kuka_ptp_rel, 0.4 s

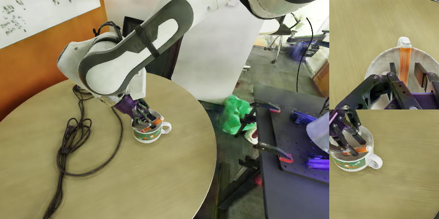R joints -5 71 26 -61 -30 87 0, 572 75 82, -59 -23 -77, -37 93 0, 36. Camera 428 436 547, 19 -67 -71, -95 -31 4

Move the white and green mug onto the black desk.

PTP_REL {A1 -6.20, A2 -14.29, A3 3.54, A4 -22.00, A5 -2.21, A6 18.75, A7 1.31}
GRIP(35.8)
